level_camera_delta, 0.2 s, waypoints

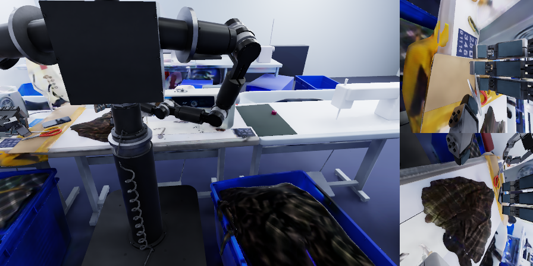R -469 494 1030, -24 97 -2, 47 10 -88, 114, tips -112 -43 143, -160 -172 130, -135 -194 129, -107 -211 121. L -888 550 971, 3 97 23, -73 -13 67, 10, tips -112 71 127, -94 93 120, -63 101 116, -42 122 111. Camera 621, 0 49 87, 100 0 0

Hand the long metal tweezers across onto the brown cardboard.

R500500500500500500499t500500500i500500500m500500500r500500500 L472505497500498503499t500500500i500500501m499501500r500500500
